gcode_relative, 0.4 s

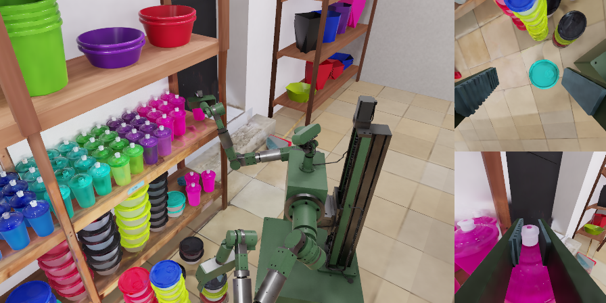R 720 -580 658, 44 -89 -8, -90 -44 0, 19. L 416 469 385, 28 -2 -96, -66 -73 -18, 86. Base. Head -33 28. Camera 211 1239 1535, 15 -81 -56, -98 -18 0

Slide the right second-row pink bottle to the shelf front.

T1 G91 G1 X-23.3 Y45.9 Z2.4 A0.1 B-0.3 C-0.2 S0.0
